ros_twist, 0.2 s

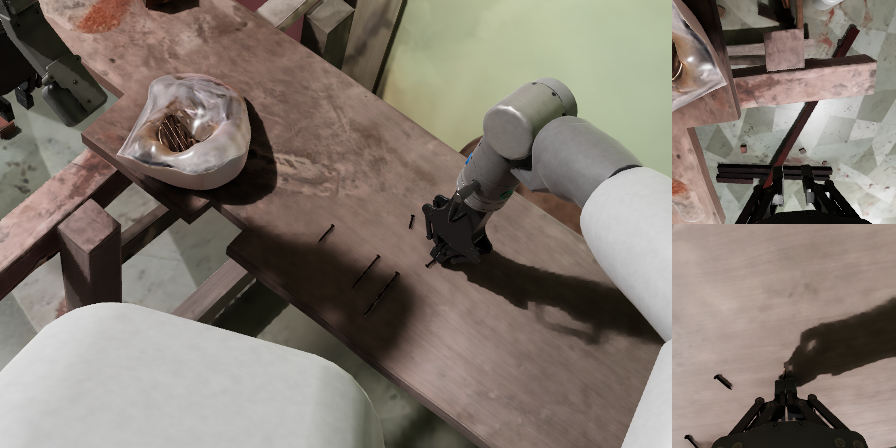R 521 -165 5, -7 5 -100, -54 -84 0, 1. L 480 326 111, 0 -1 -100, -90 43 0, 18. Camera -5 -7 876, 52 -3 -86, 24 -96 17

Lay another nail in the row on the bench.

right_twist: {linear: {x: 0.000, y: -0.001, z: 0.031}, angular: {x: -0.01, y: 0.01, z: 0.00}}
right_gripper: {position: 0.000}
left_twist: {linear: {x: 0.000, y: 0.000, z: 0.000}, angular: {x: 0.00, y: 0.00, z: 0.00}}
left_gripper: {position: 0.018}
